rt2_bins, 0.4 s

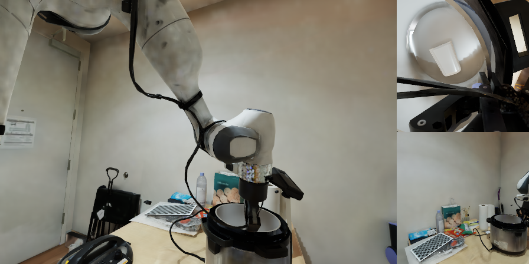R 474 -270 238, 22 6 -97, -95 -20 -22, 7. Camera -28 -304 484, 92 38 7, 38 -93 4

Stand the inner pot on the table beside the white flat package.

0 128 128 128 128 128 128 255
